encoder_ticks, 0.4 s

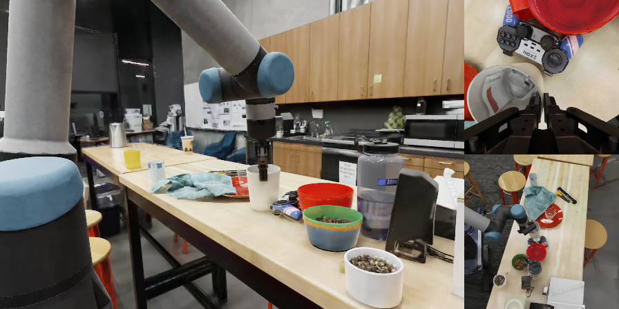R joints -198 -80 118 -134 -83 41, 534 0 118, 14 8 -99, -84 -52 -16, 4. Camera -105 -403 291, 77 61 -15, 62 -79 -5
-205,1138,3391,523,1105,2509,4

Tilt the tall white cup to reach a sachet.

-317,1086,3547,337,1265,2420,0
